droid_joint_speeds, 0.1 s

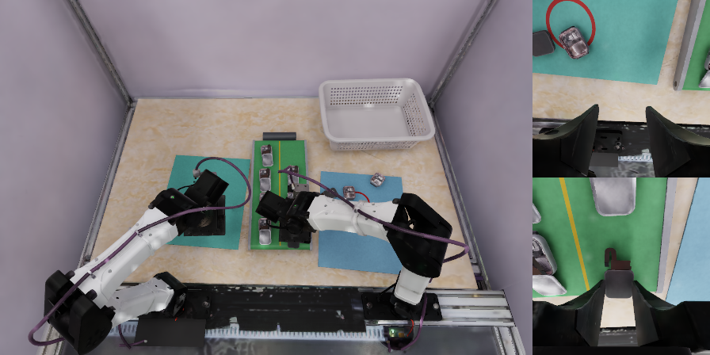R joints 62 102 67 -47 20 64, 181 -24 42, 34 -3 -94, -7 -100 0, 33. L joints -35 62 51 -60 -13 -34, 174 207 120, 38 0 -93, 2 -100 0, 55. Camera -157 25 954, 51 3 -86, 1 -100 -3

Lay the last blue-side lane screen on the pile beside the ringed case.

[0.00, -0.08, 0.31, -0.38, 0.01, -0.04, 0.69, 0.00, 0.00, 0.00, 0.00, 0.00, 0.00, 0.37]
